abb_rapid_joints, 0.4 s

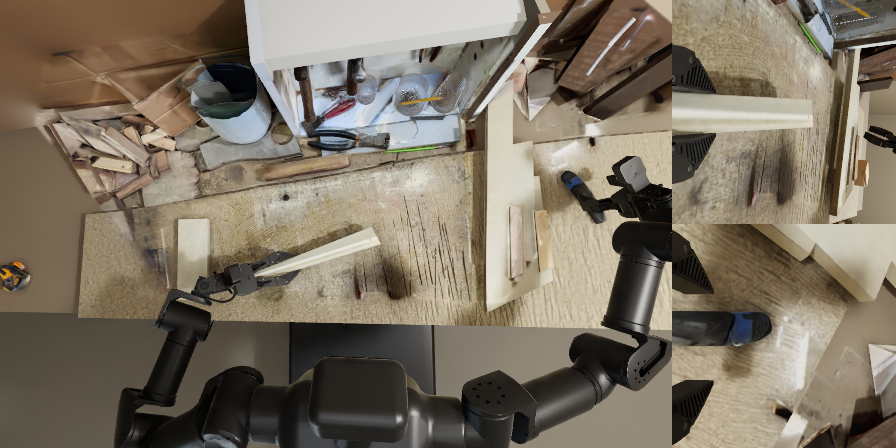R joints -30 -66 14 -65 1 37 73, 499 -634 68, 33 12 -94, 57 -82 10, 80. L joints 43 50 20 -126 26 7 -54, 286 186 59, 30 -83 -47, -94 -34 0, 36. Camera 278 -17 1201, 11 7 -99, 1 -100 -7
T_ROB_R: MoveAbsJ [-30.3,-65.5,14.0,-65.2,0.6,37.0,72.9], vmax, fine, tool0;
T_ROB_R: g_MoveTo 80.4;
T_ROB_L: MoveAbsJ [43.2,49.7,19.8,-126.0,25.7,7.4,-53.7], vmax, fine, tool0;
T_ROB_L: g_MoveTo 36.3;

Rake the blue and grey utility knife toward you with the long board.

T_ROB_R: g_MoveTo 80.2;
T_ROB_L: MoveAbsJ [43.1,49.7,19.9,-126.2,25.9,6.9,-53.8], vmax, fine, tool0;
T_ROB_L: g_MoveTo 0.0;
